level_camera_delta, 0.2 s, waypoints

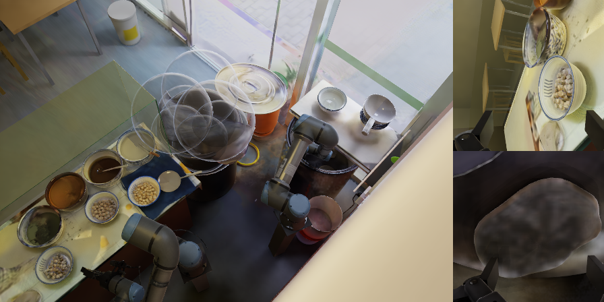R 494 2326 1128, -21 91 -35, 63 -15 -76, 87. L -641 1735 300, -85 35 38, 39 92 2, 88. Camera 1993, 0 88 47, 100 0 0

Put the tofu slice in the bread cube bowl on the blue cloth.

R476495511503519507501 L500500500500500500499
